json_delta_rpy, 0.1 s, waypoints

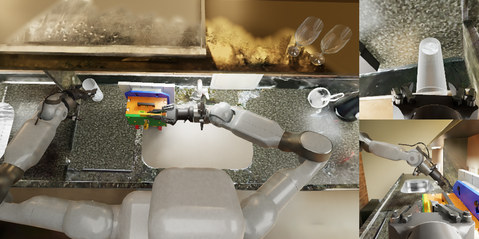R 415 116 241, 2 99 -14, 100 -3 -2, 18. L 593 431 131, 68 -19 -71, 26 96 0, 77. Camera 50 -5 1217, 33 -1 -94, 1 -100 1

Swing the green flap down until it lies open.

{"right": {"position": {"x": -0.1, "y": 4.8, "z": -0.9}, "rotation": {"roll": -0.2, "pitch": -0.1, "yaw": -0.1}, "grip": 0.19}, "left": {"position": {"x": 0.2, "y": 0.4, "z": 0.1}, "rotation": {"roll": 0.1, "pitch": -0.2, "yaw": 0.5}, "grip": 0.85}}
